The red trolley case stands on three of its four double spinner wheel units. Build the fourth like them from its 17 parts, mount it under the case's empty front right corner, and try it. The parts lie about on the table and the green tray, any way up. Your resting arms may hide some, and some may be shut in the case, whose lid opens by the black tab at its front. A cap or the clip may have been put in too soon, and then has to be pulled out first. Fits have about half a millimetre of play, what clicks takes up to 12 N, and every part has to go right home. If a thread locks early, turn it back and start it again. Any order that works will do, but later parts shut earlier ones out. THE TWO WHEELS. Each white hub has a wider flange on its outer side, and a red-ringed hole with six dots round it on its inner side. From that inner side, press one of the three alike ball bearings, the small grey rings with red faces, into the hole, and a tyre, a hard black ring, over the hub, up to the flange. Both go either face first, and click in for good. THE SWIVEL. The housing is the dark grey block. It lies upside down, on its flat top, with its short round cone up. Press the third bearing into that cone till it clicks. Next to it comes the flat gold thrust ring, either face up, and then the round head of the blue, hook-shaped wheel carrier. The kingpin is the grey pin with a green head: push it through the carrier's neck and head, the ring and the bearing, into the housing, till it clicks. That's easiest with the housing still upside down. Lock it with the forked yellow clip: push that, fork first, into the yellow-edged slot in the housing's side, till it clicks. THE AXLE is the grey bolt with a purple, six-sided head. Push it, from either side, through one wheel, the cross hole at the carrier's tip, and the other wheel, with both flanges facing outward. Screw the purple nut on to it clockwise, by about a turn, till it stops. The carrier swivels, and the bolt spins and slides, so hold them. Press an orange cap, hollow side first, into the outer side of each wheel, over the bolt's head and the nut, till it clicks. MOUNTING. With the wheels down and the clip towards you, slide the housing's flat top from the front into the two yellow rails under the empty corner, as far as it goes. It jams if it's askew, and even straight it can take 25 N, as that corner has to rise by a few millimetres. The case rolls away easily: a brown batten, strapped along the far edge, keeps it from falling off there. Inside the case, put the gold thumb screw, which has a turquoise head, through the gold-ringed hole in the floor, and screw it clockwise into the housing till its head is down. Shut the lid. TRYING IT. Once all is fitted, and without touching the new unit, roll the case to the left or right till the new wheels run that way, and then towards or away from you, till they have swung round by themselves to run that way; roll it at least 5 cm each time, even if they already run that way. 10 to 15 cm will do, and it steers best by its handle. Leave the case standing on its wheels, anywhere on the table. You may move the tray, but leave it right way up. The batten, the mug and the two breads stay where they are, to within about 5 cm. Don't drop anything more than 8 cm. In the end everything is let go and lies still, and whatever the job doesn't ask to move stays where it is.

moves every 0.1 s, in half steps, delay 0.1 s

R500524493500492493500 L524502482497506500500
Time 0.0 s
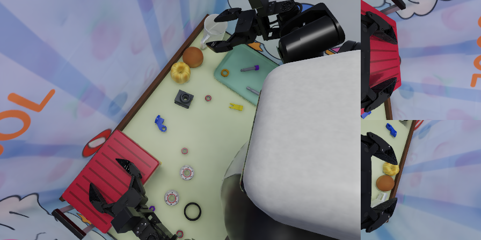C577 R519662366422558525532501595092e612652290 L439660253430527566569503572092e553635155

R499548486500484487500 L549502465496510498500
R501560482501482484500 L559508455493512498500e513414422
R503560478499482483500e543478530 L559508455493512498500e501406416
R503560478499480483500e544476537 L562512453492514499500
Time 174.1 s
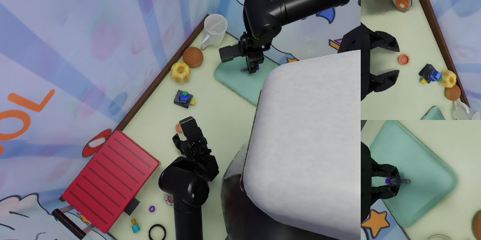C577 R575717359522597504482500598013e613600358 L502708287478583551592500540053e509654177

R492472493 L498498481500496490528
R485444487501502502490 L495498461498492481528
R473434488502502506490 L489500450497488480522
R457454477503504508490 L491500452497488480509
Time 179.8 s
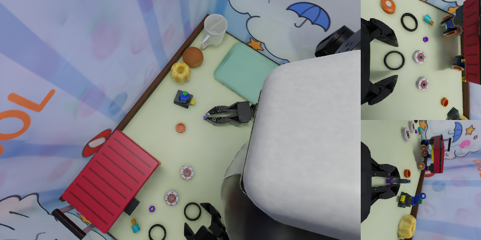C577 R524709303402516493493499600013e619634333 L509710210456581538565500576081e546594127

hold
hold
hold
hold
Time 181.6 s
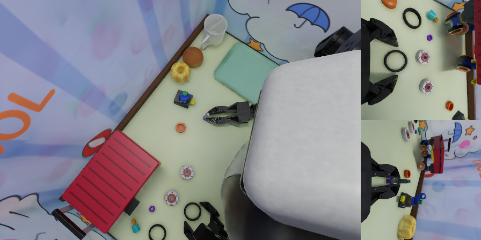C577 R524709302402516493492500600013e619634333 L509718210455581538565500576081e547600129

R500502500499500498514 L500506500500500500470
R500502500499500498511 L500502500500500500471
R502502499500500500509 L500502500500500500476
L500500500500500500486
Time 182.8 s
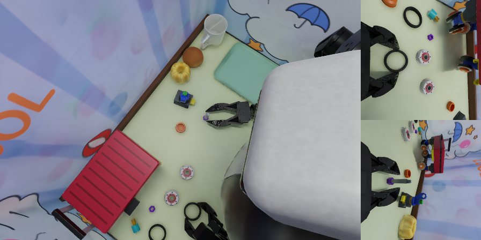C577 R524709302402516493493500600039e619634333 L509719210455581538565500576067e547600129

hold
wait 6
R520494503 L500472510502502503490
R540490502 L502444519503504508490
R545492503 L503438520503504508490
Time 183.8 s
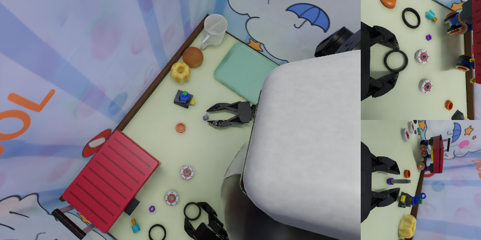C577 R528708303402516493493500600039e620633332 L509714212453579539566502575067e547599129

R555494496499506496520 L507462532505508514490
R567492492501512494520 L506482548507512522490
R565494483500512493516 L509496548506510518490
R563494484498514491506 L506498548507512515490
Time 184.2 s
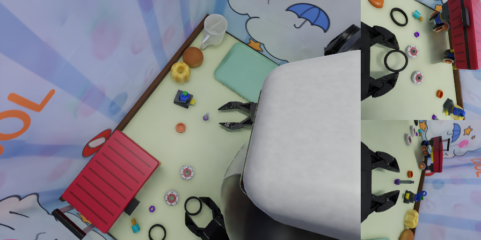C577 R539707301402519499499500600058e626630332 L510708220447572545570507571067e548600129

R568492483498518491500 L503496550506516518490
R565496480498516491500 L504498545505516516490e507528512
R564496479498516491500e537486472 L502498536503520510490e495520504
R567494482500518493500e537484469 L499500531499524506490
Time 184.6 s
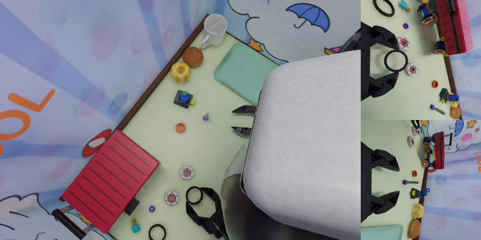C577 R552706299404524511511500599059e632627329 L511707229446564554578512562067e547605131

R565496480500516493500 L495498526496524505490
R534498489499508496500 L492496529496528505490
R510500497 L493496530496534501490
L488496527494538499490
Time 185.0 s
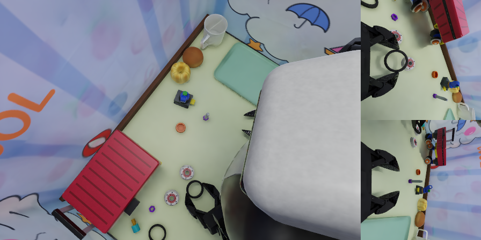C577 R560705296405528517518500598059e636625325 L511708233456565561587515547067e542607129

L487494525494538499490
L487496523492536499490
L487496523493536498490
L486494521493536498490
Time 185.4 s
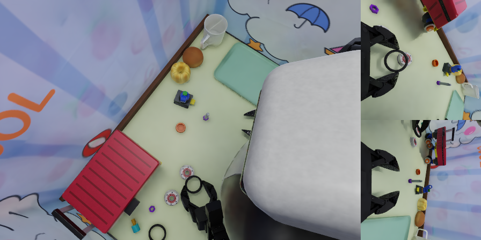C577 R560705296405527518518500598059e636625325 L511708239478570568597514518067e527609127

L483496518490536497490
L486494521492536496490
L486494521492538496490
L485498519492538496490
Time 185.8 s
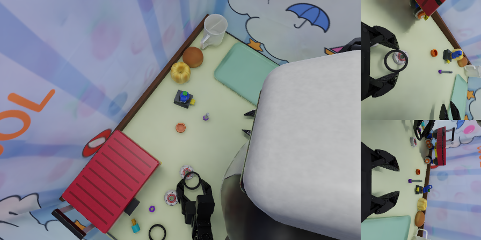C577 R560705296405527518518500598059e636625325 L510708241499576565599509491067e513611128

L483496521493536498490
L485496519492536499490
L489496519492536496490
L486498521492536496490
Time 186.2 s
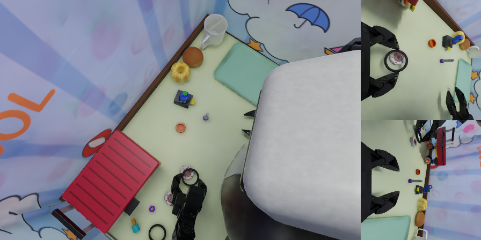C577 R560705296405527518518500598059e636625325 L509707245519579559593504464067e500616132

L483502518490536497490
L485508514494522499490
L489514509498508501490
L498518501
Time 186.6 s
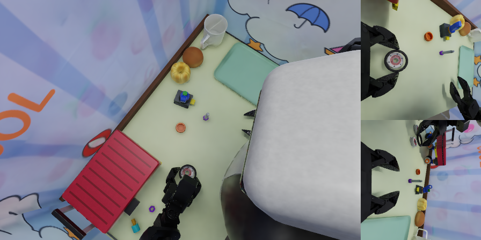C577 R560705296405527518518500598059e636625325 L507709247529581551586501449067e493620137

L501514502
L500512500500502500490
L498510501
L497512502499504498490
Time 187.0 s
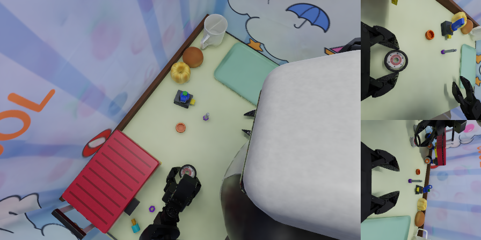C577 R560705296405527518518500598059e636625325 L507712247530581550586501449067e493622138

L500508503
L498506501
hold
hold
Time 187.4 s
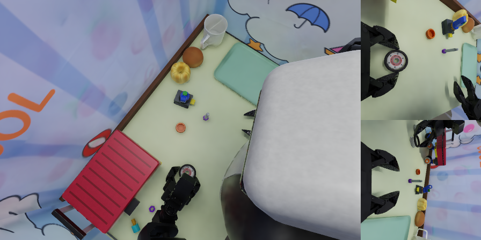C577 R560705296405527518518500598059e636625325 L507713247531581550585500447067e493623139

hold
hold
hold
hold
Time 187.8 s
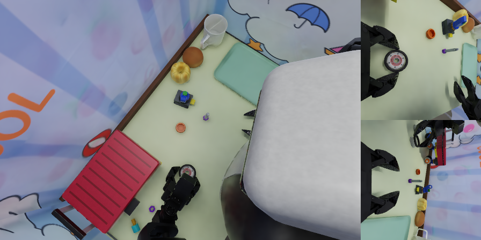C577 R560705296405527518518500598059e636625325 L507713247531581550585500447067e493623139

hold
hold
L498500501
L497502502
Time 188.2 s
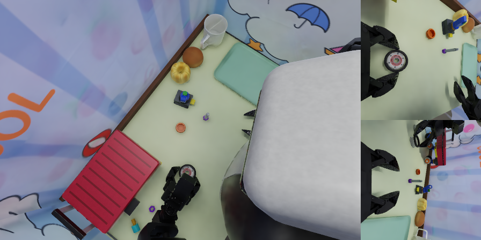C577 R560705296405527518518500598059e636625325 L507713247531581550585500447067e493623139

L498502501
L498504501
hold
hold
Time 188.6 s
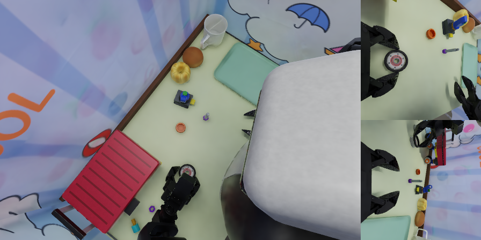C577 R560705296405527518518500598059e636625325 L506714247531581550585500447067e493623139

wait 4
L500502500
hold
L500504500
hold
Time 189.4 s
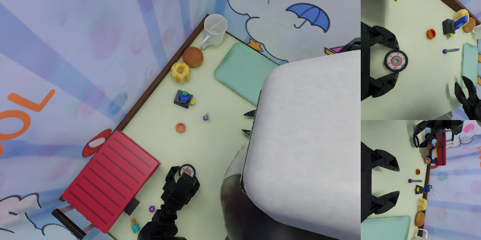C577 R560705296405527518518500598059e636625325 L506714247531581550585500447067e493623139

L500504500
L500504500
hold
hold
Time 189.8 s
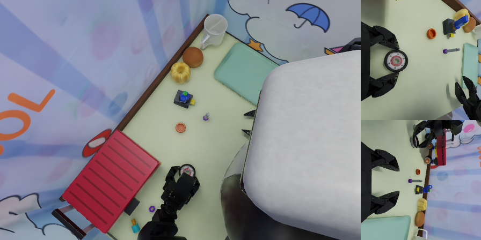C577 R560705296405527518518500598059e636625325 L506715247531581550585500447067e493624139

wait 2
L500502497
L500506497
L500508497
L499508496
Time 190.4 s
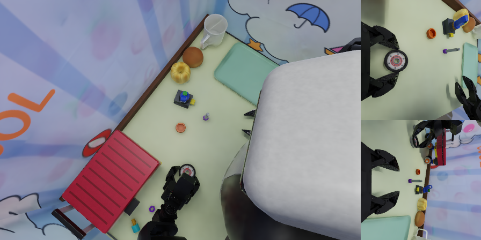C577 R560705296405527518518500598059e636625325 L506715247531581550585500447067e494624139

L498510497
L499512498
L499514498
L502512499
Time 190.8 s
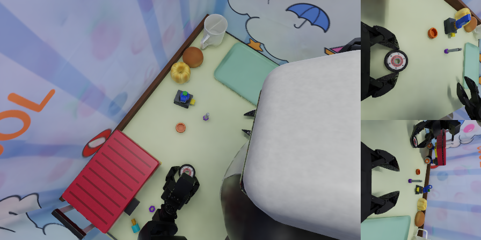C577 R560705296405527518518500598059e636625325 L506717247531581550585500447067e494624140

L500512497
L499510496
L499508496
L500504497
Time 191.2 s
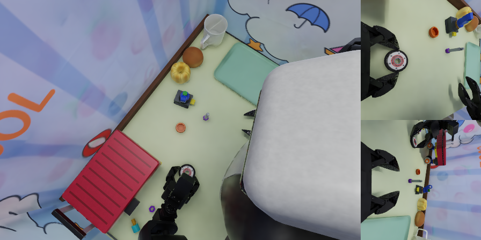C577 R560705296405527518518500598059e636625325 L506718247531581550585500447067e494625140

L500504497
L500504497
L500504497
L500504497
L500502497
L499502496
L499502496
L500502497
L500502497
L499502496
L499502496
L500478500
L501454504
L503410513506504498490
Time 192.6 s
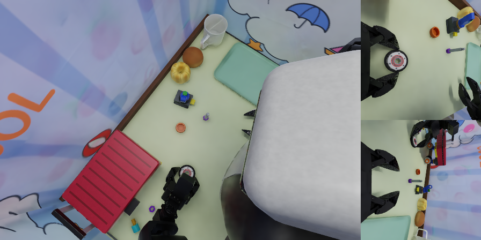C577 R560705296405527518518500598059e636625325 L506717246531582549585499448067e494624139

L503384518508506497490
L501380527511514491490
L506382541515520486490
L500406553519522485490
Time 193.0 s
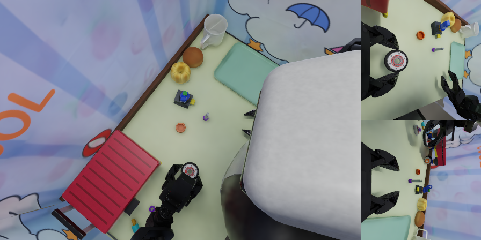C577 R560705296405527518518500598059e636625325 L509694251542576550580495441067e488619139

L502422562522526483490
L504450568516522485490
L504464575513520490490
L512468571511518491490
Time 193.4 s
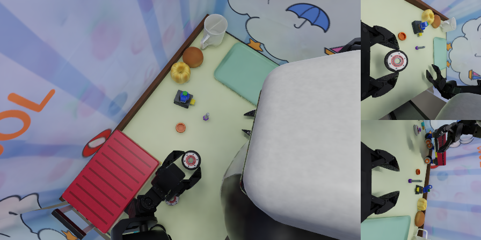C577 R560705296405527518518500598059e636625325 L510683262558565549569494428067e485627147

L508494570504510502490
L508518570497502512490
L516522571495502514490
L516510548499504508490
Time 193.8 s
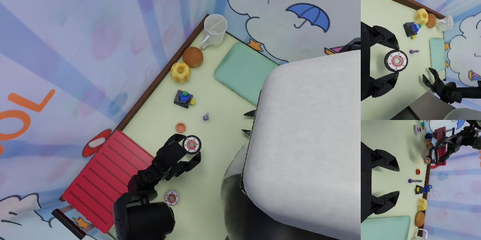C577 R560705296405527518518500598059e636625325 L511686276555569546567496426067e482637161

L514516545496502511490
L508526547493498513490
L516518551494500512490
L513516540496502511490
